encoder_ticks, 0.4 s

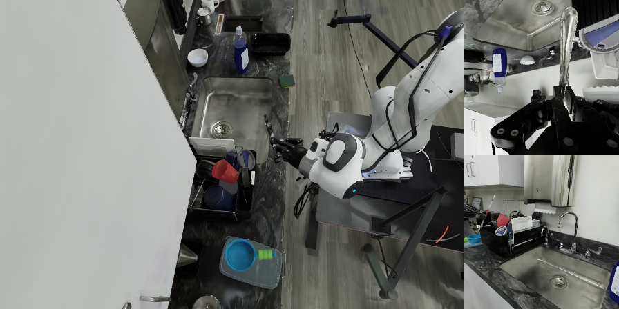R joints 28 -22 21 -155 -69 115 132, 407 148 420, 72 -56 -41, 64 77 8, 12. Camera 352 660 1324, 19 -42 -88, -97 -24 -10
2363,1796,2291,281,1265,3361,3550,12

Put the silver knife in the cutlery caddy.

2396,1777,2358,258,1173,3363,3577,0
